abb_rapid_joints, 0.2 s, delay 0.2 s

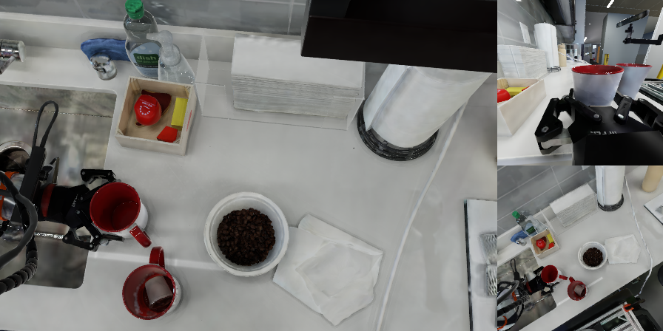R joints 26 45 10 -122 -57 78 -9, 369 1 57, -1 -100 -2, -100 1 2, 87. Camera 228 -235 948, 28 3 -96, 13 -99 0
MoveAbsJ [26.2,45.3,9.9,-122.1,-57.3,78.4,-8.9], vmax, fine, tool0;
g_MoveTo 87.4;

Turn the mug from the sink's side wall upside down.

MoveAbsJ [27.2,47.3,9.1,-120.2,-57.6,77.6,-8.0], vmax, fine, tool0;
g_MoveTo 44.5;
